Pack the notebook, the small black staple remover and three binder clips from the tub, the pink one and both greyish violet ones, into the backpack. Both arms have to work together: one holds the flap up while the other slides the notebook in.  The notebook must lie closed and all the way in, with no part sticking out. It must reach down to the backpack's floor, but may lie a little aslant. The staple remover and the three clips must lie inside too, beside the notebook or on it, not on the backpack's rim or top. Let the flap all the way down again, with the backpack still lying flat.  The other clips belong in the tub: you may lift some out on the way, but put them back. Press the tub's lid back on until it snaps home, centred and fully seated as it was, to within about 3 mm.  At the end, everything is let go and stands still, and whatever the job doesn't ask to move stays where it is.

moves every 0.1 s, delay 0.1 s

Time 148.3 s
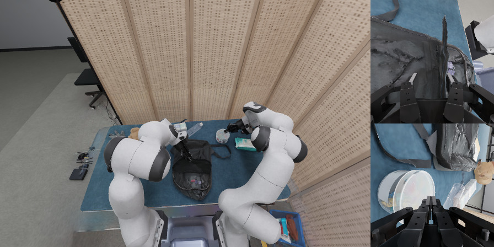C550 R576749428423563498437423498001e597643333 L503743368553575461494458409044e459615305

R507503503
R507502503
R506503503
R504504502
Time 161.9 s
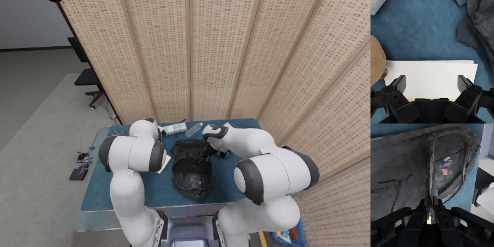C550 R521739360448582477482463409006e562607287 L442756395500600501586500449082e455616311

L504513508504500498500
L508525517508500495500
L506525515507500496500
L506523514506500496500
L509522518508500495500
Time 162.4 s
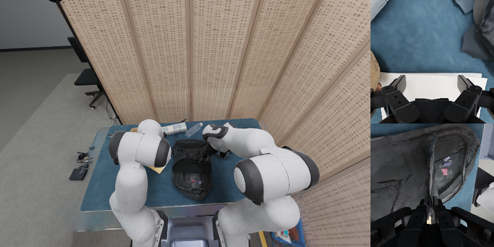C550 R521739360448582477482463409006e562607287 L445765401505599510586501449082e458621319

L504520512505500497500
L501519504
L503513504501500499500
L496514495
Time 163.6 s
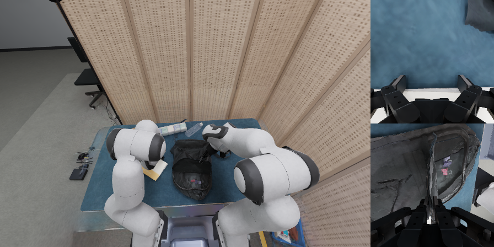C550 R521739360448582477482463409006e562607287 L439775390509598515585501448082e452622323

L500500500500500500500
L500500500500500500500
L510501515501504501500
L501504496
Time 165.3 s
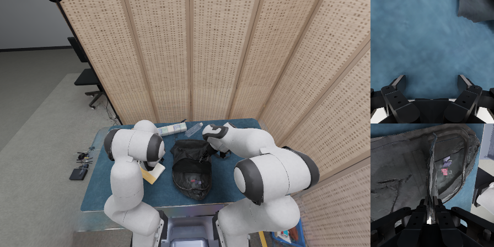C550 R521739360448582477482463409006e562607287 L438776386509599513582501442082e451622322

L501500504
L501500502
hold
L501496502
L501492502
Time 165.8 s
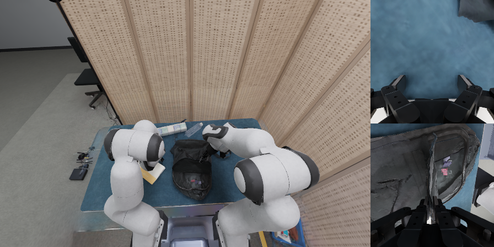C550 R521739360448582477482463409006e562607287 L439776387509599514582501442082e451621322

L496493495
L491497486500498499500
L488501481501499499500
L490500483502502499500
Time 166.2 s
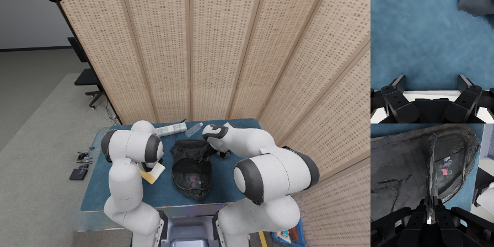C550 R521739360448582477482463409006e562607287 L436775382509599514582500443082e449619320

L491499481501504500500
L489498478500505500500
L488498477500506500500
L488498477501506500500
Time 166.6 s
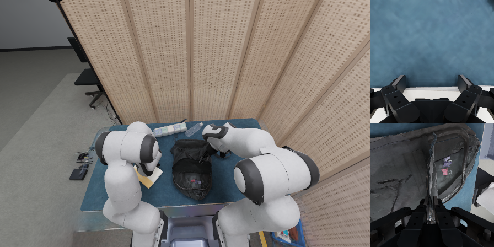C550 R521739360448582477482463409006e562607287 L432774373510599513578500437082e445618317

L487499477501506500500
L487498476501507500500
L484498476500507500500
L484498476500507499500
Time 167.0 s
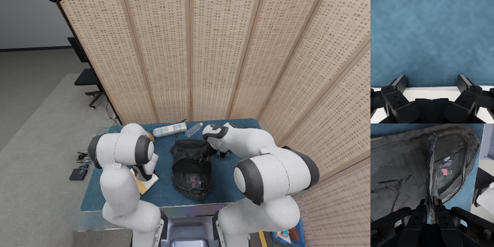C550 R521739360448582477482463409006e562607287 L426774362511599512571500430082e442615314

L482499476501507499500
L481499476501507500500
L481499476501507500500
L481498477500507500500
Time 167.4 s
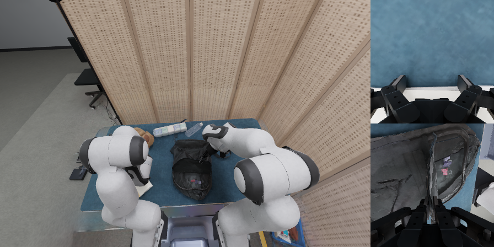C550 R521739360448582477482463409006e562607287 L419775351513599511563500423082e437614311

L479498477501507499500
L478498478501507499500
L478499479501507500500
L477499479500507500500
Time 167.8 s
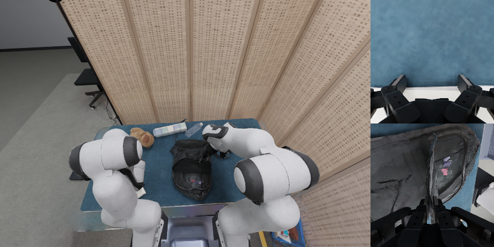C550 R521739360448582477482463409006e562607287 L410774341514599510555500416082e433612307

L477499480500507500500
L476499480500507499500
L476499481501507500500
L475499481501508500500
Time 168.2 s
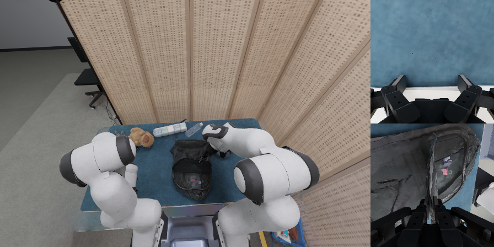C550 R521739360448582477482463409006e562607287 L401774332515599508546500411082e428612304

L474499482501508500500
L474499483500507499500
L475499485500506500500
L475499486500506500500
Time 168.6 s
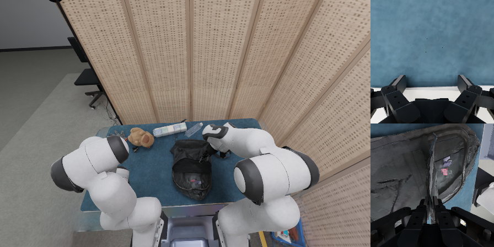C550 R521739360448582477482463409006e562607287 L391774324516599506536500407082e424612302

L476499487501507500500
L475500488500506500500
L477500490500505500500
L479500490500506500500
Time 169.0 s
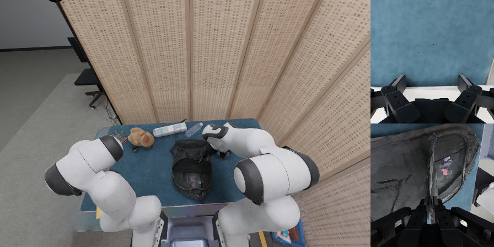C550 R521739360448582477482463409006e562607287 L382774318516599504527500404082e420612301

L479500491501506500500
L478500490500505500500
L487486494
L496471499
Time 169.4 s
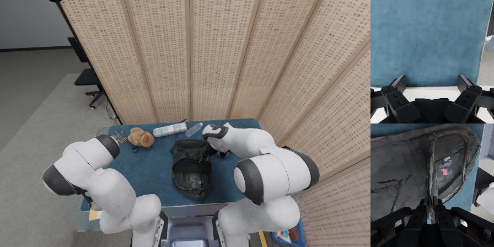C550 R521739360448582477482463409006e562607287 L374773314517599502520499402082e418612296

L496459495501500503493
L487458484500500506493e519491398
L476454475498500509485e533498407
L472447473498499511490e547503413
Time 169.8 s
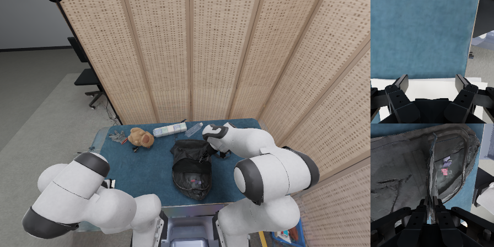C550 R521739360448582477482463409006e562607287 L371760312513599503520501402072e426609271

L470445470498499512483e556509426
L475452472497500510490
L491480491498500504492
L498496501
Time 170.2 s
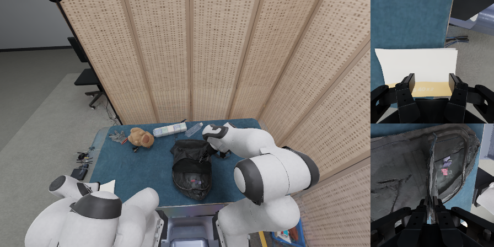C550 R521739360448582477482463409006e562607287 L362742302500600500521500402055e442611250

L501503502
hold
L499498501
L499499501
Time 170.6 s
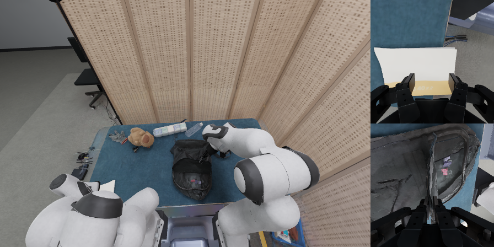C550 R521739360448582477482463409006e562607287 L362743302500600500521500402055e442611250

hold
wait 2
L499500497500499500500e500499502
L499503488498493497500e499497507
L499507476496486494500e496495516
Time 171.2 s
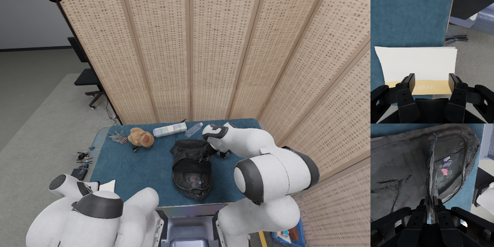C550 R521739360448582477482463409006e562607287 L362743300502600500526499403055e441610252

L498509466493480491500e491492525
L500510460492474488500e486492531
L506512456492469485500e480493534
L511513456492465483500e473495535
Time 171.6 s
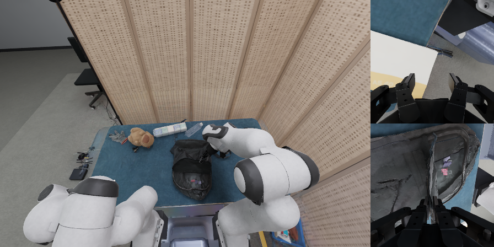C550 R521739360448582477482463409006e562607287 L364748283521598495559483421055e435608262

L517514459493461480500e465498533
L520514466494459478500e456503528
L522515475496458477500e449508521
L522516485499456476500e445514511
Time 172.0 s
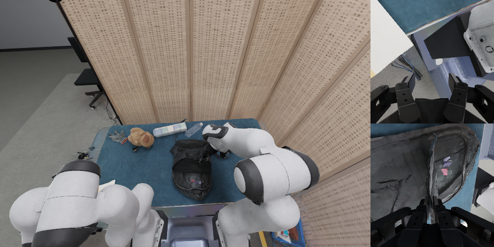C550 R521739360448582477482463409006e562607287 L376755268554583516584450479055e415611271

L519517495502455475500e441520500
L512518503505456475500e441526488
L504517512508457475500e444531477
L495516516511457476500e451535467
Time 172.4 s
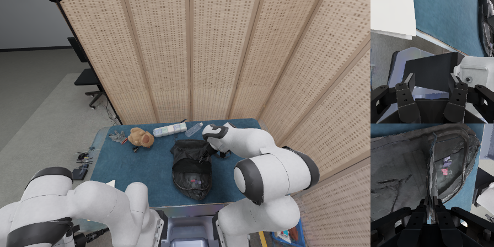C550 R521739360448582477482463409006e562607287 L381762270556561556562424520055e397619267

L486515515513459478500e459538459
L478514514515461480500e468540454
L473512511516464483500e477540453
L469510506517468486500e485539454
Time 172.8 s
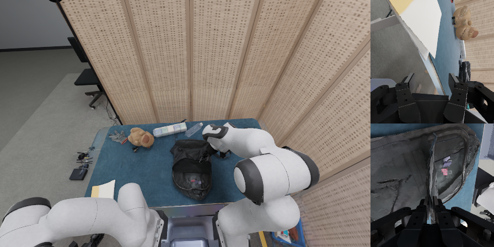C550 R521739360448582477482463409006e562607287 L372768276519527594517404524055e383637247

L469508501516472489500e493536458
L470506497515476491500e498532464
L476504495512481493500e501525472
L482503495509487495500e502518480
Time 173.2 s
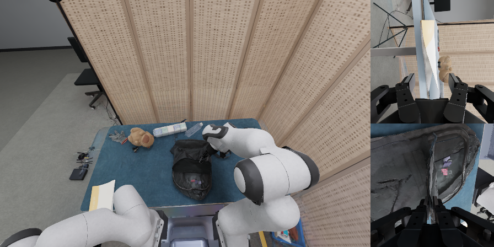C550 R521739360448582477482463409006e562607287 L362770274489507599502400508055e381648234

L489501497505493497500e502510489
L496500499e500503497
hold
hold
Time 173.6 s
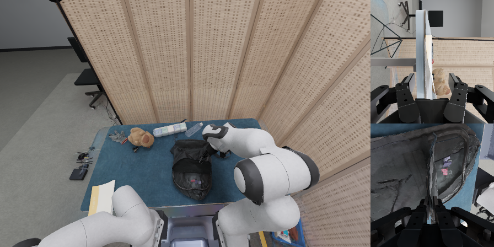C550 R521739360448582477482463409006e562607287 L359771273483503598499400503055e382651230

hold
hold
hold
hold
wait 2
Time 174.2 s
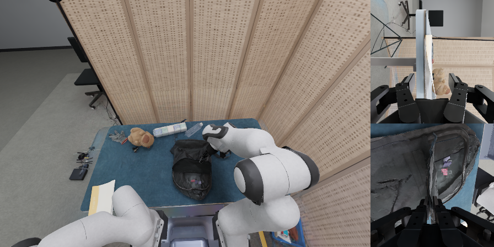C550 R521739360448582477482463409006e562607287 L359771273483503599499400503055e381651230

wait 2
L498500510
L497500520
L496501527
L497501526
L497501523
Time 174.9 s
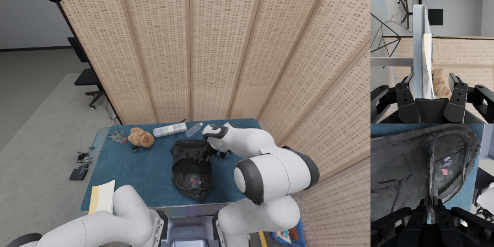C550 R521739360448582477482463409006e562607287 L358771282484503599499400503055e380651233

L497501523499500500500
L497501514499500500460
L498500505499500500460
L499500498500499500460
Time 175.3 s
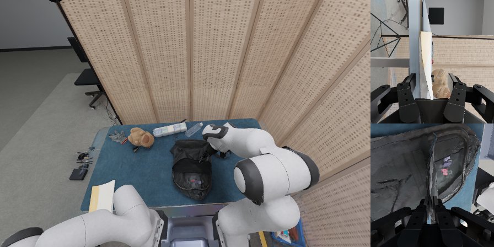C550 R521739360448582477482463409006e562607287 L356771288484504599499400504037e378650236

L501501499500499500460
L501501500500500500468
L500501501500500501478
L500501500500500500487
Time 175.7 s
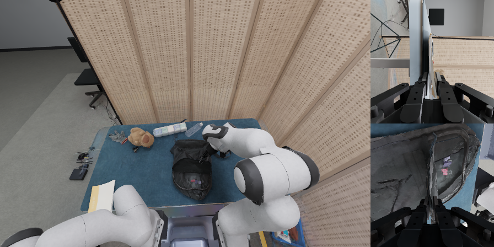C550 R521739360448582477482463409006e562607287 L357771288484504599499400504006e379649235

L500500500500500500494
L500500500500500500494
L500499500500500500494
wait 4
L500487502
L500474504
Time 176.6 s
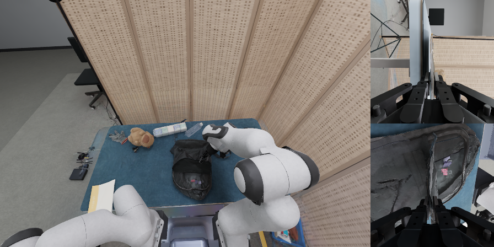C550 R521739360448582477482463409006e562607287 L357770288484504599498400504006e380647236

L500465505
L500467505
L499465505501500502494
L498460506501501503494
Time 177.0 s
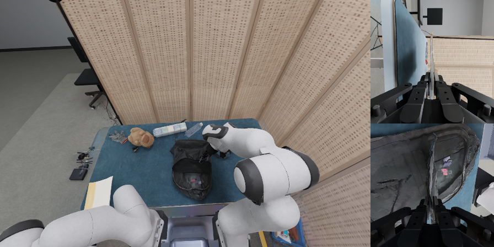C550 R521739360448582477482463409006e562607287 L356753290484503599501400503006e389633243

L496452506501501505494
L496448506501502507494
L495447506502502508494
L495448505502502508494
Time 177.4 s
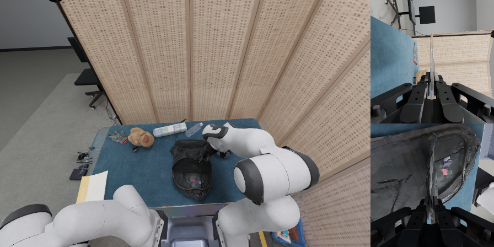C550 R521739360448582477482463409006e562607287 L354734292487501599510401502006e399622250

L495448506502502507494
L495448505502501507494
L494447506502501508494
L495448506503501508494
